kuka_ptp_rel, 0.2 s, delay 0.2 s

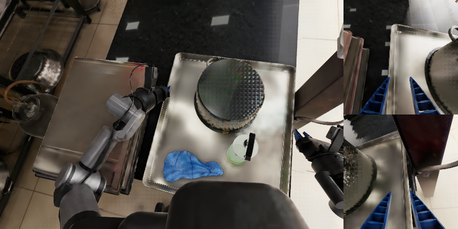R joints 31 -78 7 -126 8 24 12, 345 -367 100, 77 8 -63, -18 -92 -34, 34. L joints -32 41 -25 -96 -141 -51 -120, 543 162 112, 68 -30 -67, -19 -95 24, 37. Camera 145 5 906, 32 14 -94, 4 -99 -14

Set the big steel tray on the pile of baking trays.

R: GRIP(34.2)
L: PTP_REL {A1 0.03, A2 0.04, A3 -0.01, A4 -0.01, A5 0.09, A6 0.01, A7 0.06}
L: GRIP(36.1)
